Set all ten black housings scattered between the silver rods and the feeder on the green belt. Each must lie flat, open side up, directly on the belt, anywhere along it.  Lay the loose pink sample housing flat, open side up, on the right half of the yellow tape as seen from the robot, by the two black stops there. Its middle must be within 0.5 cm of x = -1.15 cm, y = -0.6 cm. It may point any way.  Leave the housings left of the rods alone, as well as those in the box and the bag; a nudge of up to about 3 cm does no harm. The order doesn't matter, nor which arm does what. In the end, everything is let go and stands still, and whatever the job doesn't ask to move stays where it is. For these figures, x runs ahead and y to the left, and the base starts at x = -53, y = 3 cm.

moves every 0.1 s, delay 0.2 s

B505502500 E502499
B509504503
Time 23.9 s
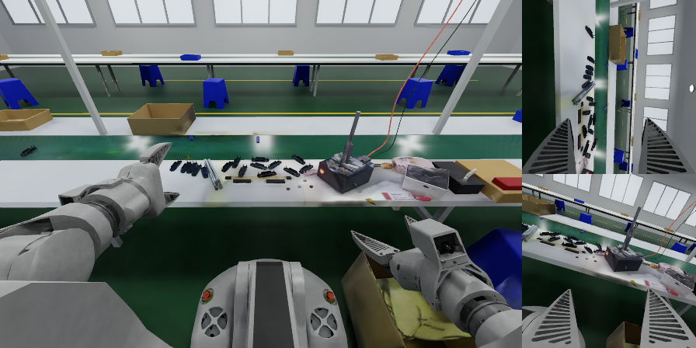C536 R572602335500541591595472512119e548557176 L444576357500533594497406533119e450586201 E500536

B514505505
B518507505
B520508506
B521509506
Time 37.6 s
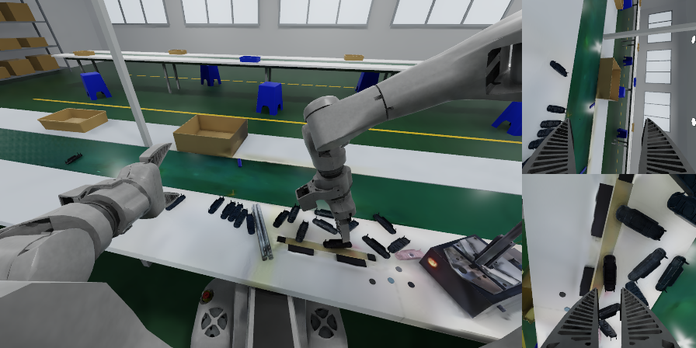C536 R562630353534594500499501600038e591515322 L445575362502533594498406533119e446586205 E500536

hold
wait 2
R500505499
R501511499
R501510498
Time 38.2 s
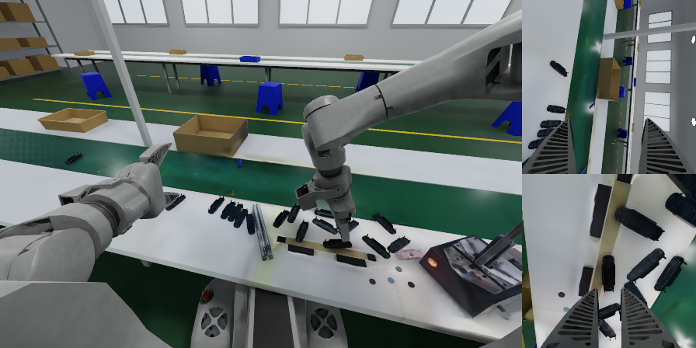C536 R562630354534594500499500600038e591515322 L445575362502533594498406533119e446586205 E500536

R500505499e494496503
R500503501e492491503
R500501504
R500501503
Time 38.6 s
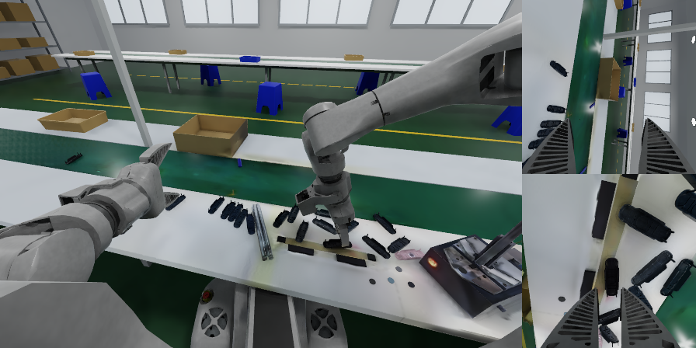C536 R562634352534594499499501600038e591517322 L445575362502533594498406533119e446586205 E500536

R501502500
R501503500e492491503
R501504499e490488503
R499500506
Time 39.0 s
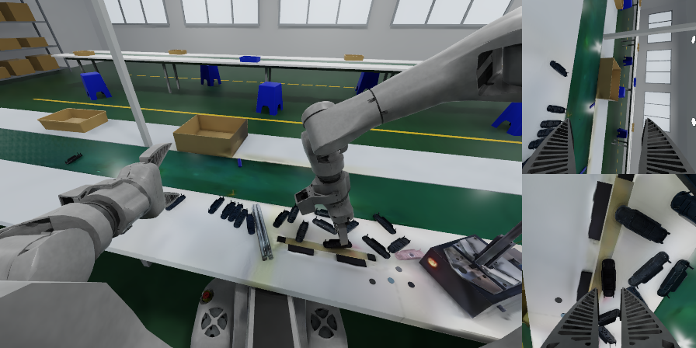C536 R562635353534594500499501600038e590515323 L445575362502533594498406533119e446586205 E500536

R500500504
R501502501
R501503500e491490502
R501503499e489487503
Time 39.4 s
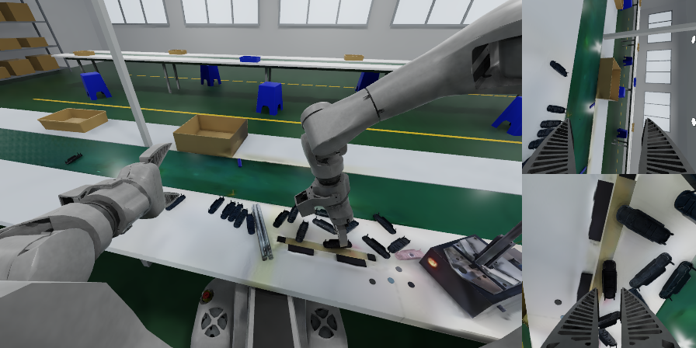C536 R561635353534594500499500600038e588512323 L445575362502533594498406533119e446586205 E500536

R498499506
R500501504
R502502501
R502503500e491491502
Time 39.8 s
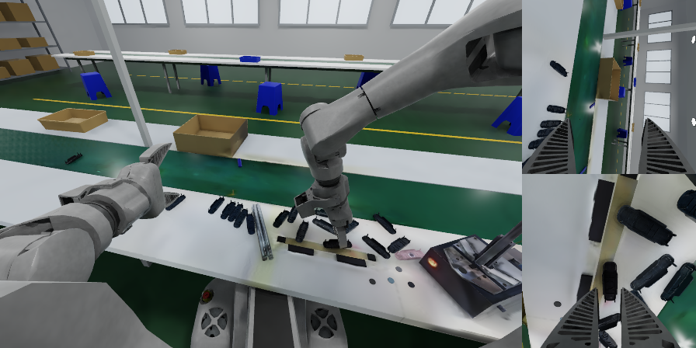C536 R561637353534594500499500600038e585509324 L445575362502533594498406533119e446586205 E500536

R501504500e489489502
R498500506
R500501503
R501505500
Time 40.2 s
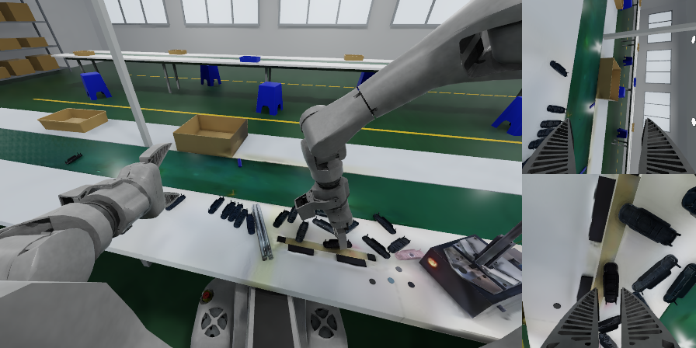C536 R561638353534594500499501600038e583507324 L445575362502533594498406533119e446586205 E500536

R501509500e491499502
R502509499e490497502
R499504503
R500501502501500499484
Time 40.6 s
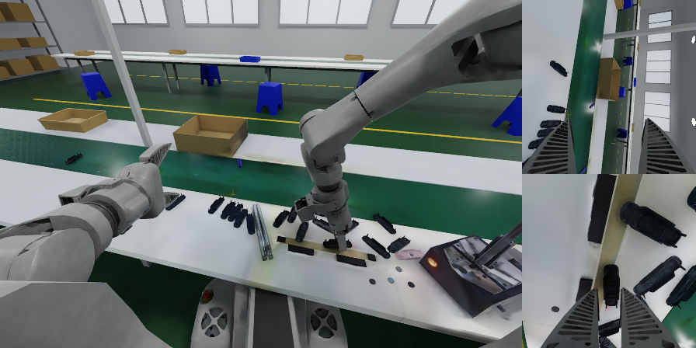C536 R562641353534594500499501600038e582507325 L445575362502533594498406533119e446586205 E500536

R501500500500500499484
R501497499500500499493
R501495499
R501481500e497478497
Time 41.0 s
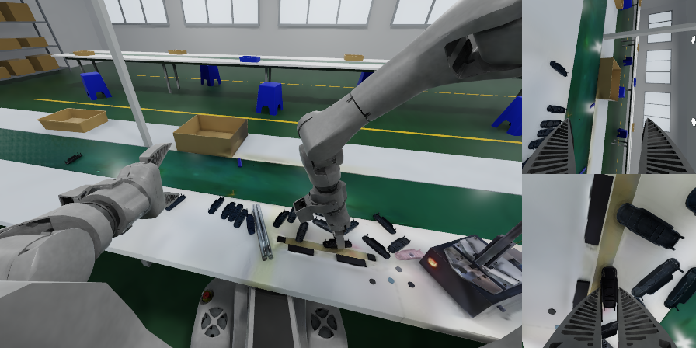C536 R561641354534594501499500600026e580507325 L445575362502533594498406533119e446586205 E500536

R500468500e499468494
R500476503501500500507
R501491501
R501498499
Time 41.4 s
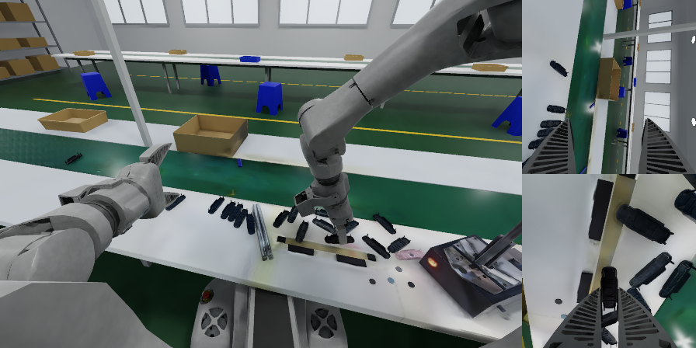C536 R561635353535594500499500600026e580500324 L445575362502533594498406533119e446586205 E500536

hold
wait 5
R505499514500496500500
R510499528500492500500
R507499521500494500500
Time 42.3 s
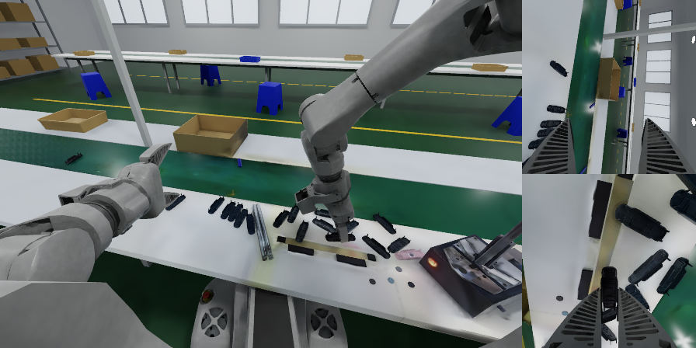C536 R562633354534594501498500600026e580498324 L445575362502533594498406533119e446586205 E500536

R506499521500494500500
R511500529499492500500
R507500521500495500500
R506500521500494500500
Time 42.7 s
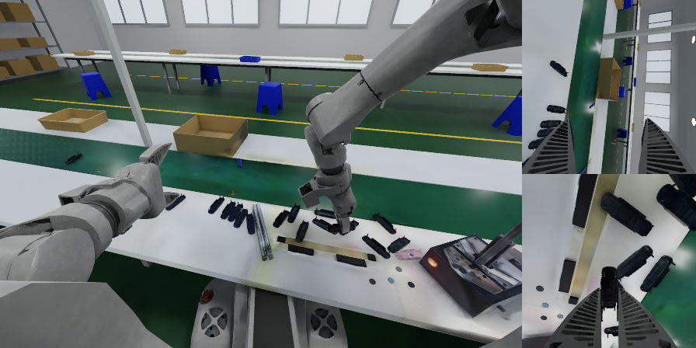C536 R566633364534594504488500599026e581497323 L445575362502533594498406533119e446586205 E500536

R511500529500491500500
R508500521500495500500e506505499
R507500521500495500500e507507500
R511502527499492500500
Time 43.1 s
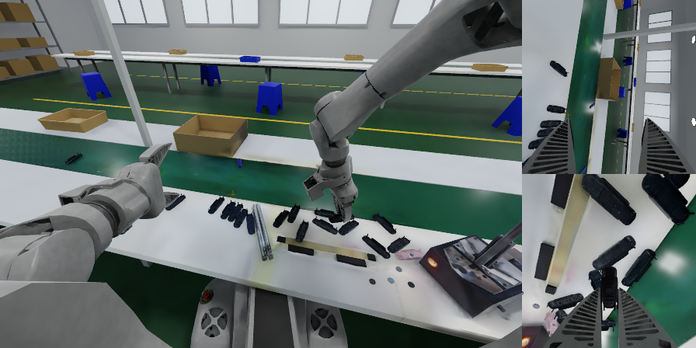C536 R569632374534594508478500598026e581497323 L445575362502533594498406533119e446586205 E500536

R510502518499495500500
R509502518499495500500
R512502527499492500500
R509501519500495500500
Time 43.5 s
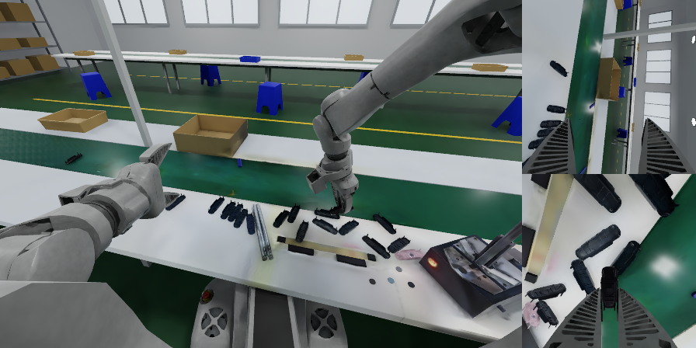C536 R572632383533594511470499595026e583498323 L445575362502533594498406533119e446586205 E500536

R510502518500495500500
R513503527499491499500
R511503518499494499500
R510506517499495500500
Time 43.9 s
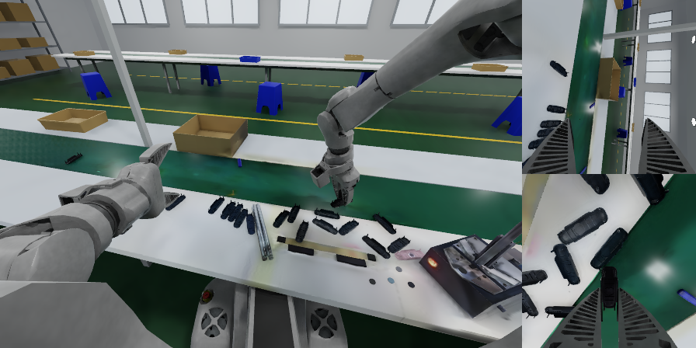C536 R575632391531594514463499593026e584500323 L445575362502533594498406533119e446586205 E500536

R513508526499492500500
R511506518499495499500
R508516510499496499500e503523502
R509525513499495499500e501532502
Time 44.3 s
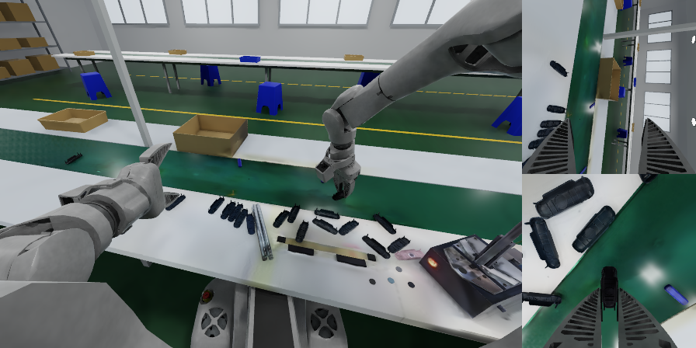C536 R579633402530594517453499588026e585505324 L445575362502533594498406533119e446586205 E500536

R508523506
R503515499
R500507498499499500514
R501503499500499500514
